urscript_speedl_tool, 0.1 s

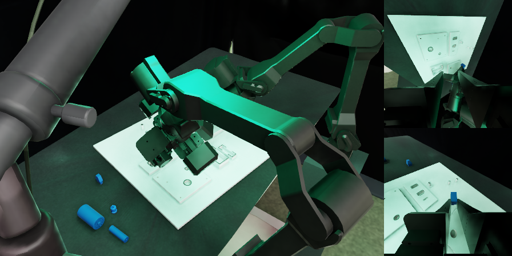R -21 565 735, -78 60 17, 7 -18 98, 8. L -28 470 539, -1 82 57, -62 -45 64, 29. Camera 652, 0 63 78, 100 0 0

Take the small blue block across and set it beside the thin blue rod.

speedl(in_tool([0.140, -0.221, -0.061, 0.82, 0.43, -1.16]), a=5) # right
rq_move(255) # right
speedl(in_tool([0.000, 0.000, 0.000, 0.00, 0.00, 0.00]), a=5) # left
rq_move(171) # left
